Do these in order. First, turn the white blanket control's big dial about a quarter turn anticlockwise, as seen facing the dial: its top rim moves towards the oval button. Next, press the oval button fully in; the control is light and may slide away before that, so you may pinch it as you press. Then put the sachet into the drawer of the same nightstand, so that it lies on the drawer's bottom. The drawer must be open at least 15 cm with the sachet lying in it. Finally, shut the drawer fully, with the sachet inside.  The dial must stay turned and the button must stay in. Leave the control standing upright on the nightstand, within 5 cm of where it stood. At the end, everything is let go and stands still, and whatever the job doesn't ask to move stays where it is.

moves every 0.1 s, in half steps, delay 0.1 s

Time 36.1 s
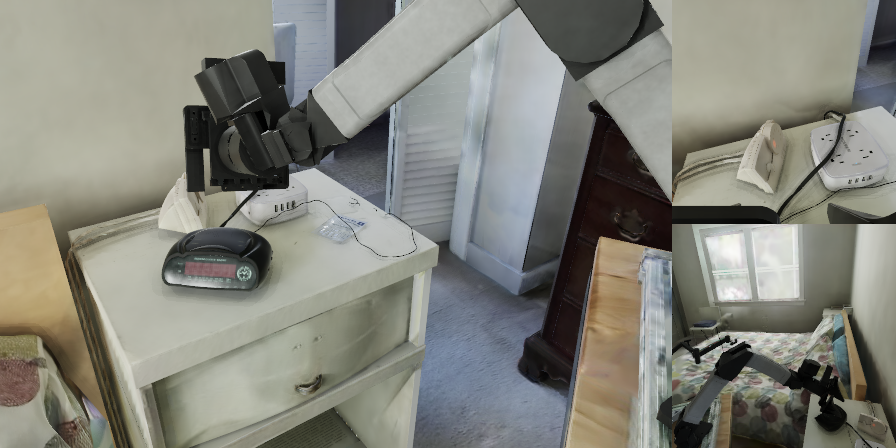C529 R461577418455536582589511544074

R536486438499486493500
R535488436499486493500
R545490432497484492500
R557494422496484490500
R536488438497486494500
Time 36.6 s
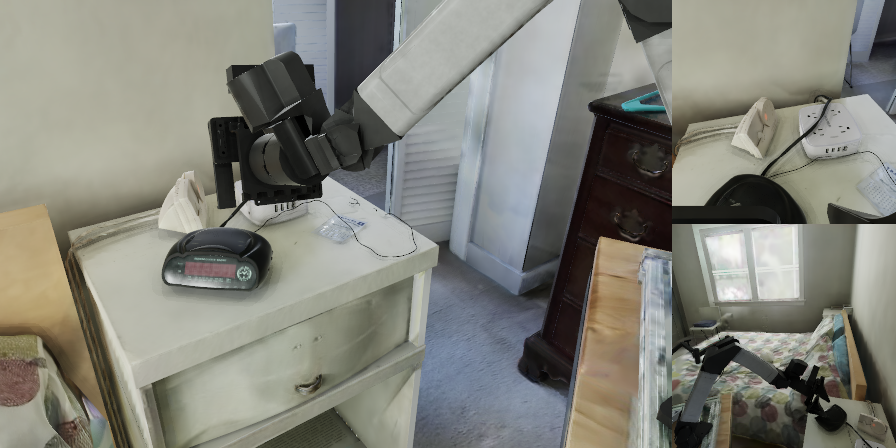C529 R471578408454541579587506548074

R536490438497486494500
R548496432497486492500
R560502422496484490500
R545498437497486492500
R545504440497486492500
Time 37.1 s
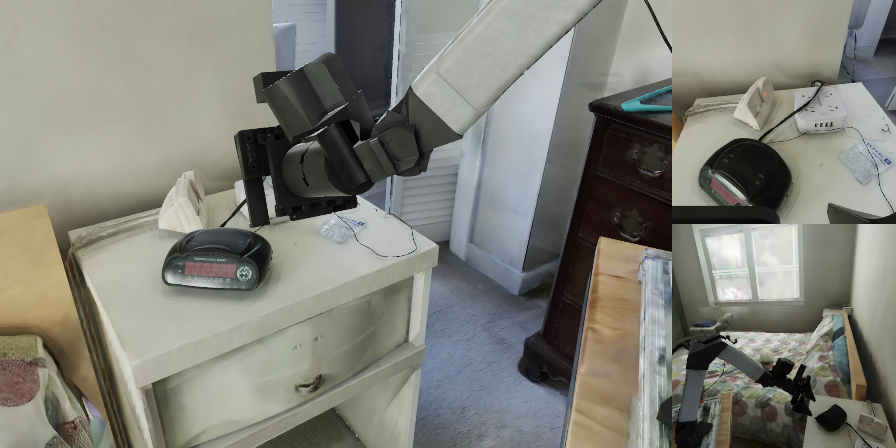C529 R480578397451544575585503553074

R552516436496486490500
R556522432494486489500
R549536436496486490500
R545550443494488492500
R535546456496490493500
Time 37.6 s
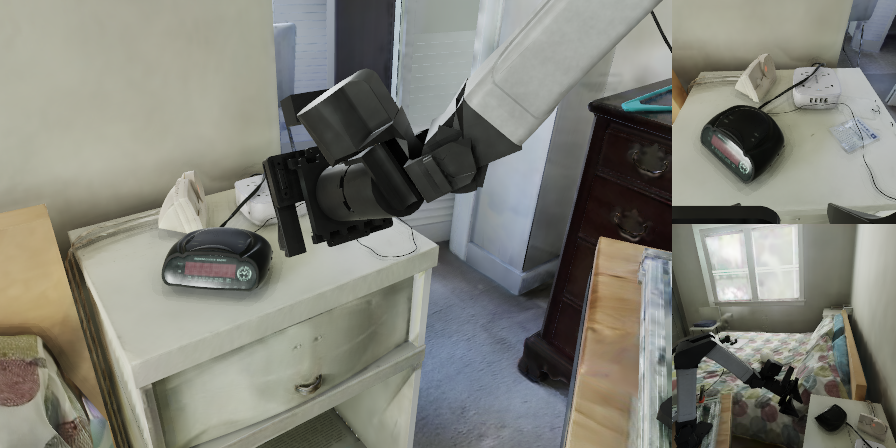C529 R490582387450548572581499558074

R525558469496492496500
R514570477496494499500
R517590477494494492500
R525614477493494484500
R518614481493494487500
